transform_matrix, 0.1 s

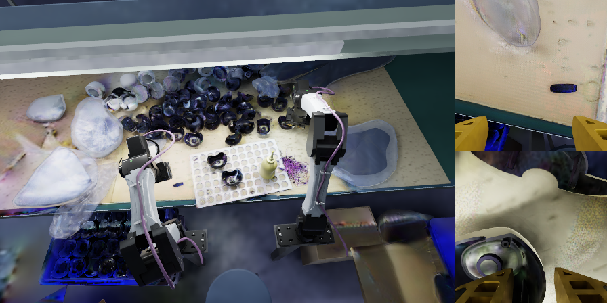R 474 -287 36, 23 -9 -97, -37 -93 0, 27. L 216 292 130, 32 8 -94, 23 -97 0, 58. Camera -160 41 921, 50 -1 -86, -6 -100 -2
right matrix: 0.902 -0.367 0.226 0.474 -0.357 -0.930 -0.086 -0.287 0.242 -0.003 -0.970 0.036; gripper: 0.027
left matrix: 0.918 0.227 0.324 0.216 0.213 -0.974 0.078 0.292 0.334 -0.002 -0.943 0.130; gripper: 0.058

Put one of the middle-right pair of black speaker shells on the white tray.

right matrix: 0.901 -0.371 0.226 0.474 -0.360 -0.928 -0.093 -0.289 0.244 0.002 -0.970 0.037; gripper: 0.028
left matrix: 0.918 0.227 0.325 0.217 0.213 -0.974 0.078 0.292 0.334 -0.002 -0.943 0.131
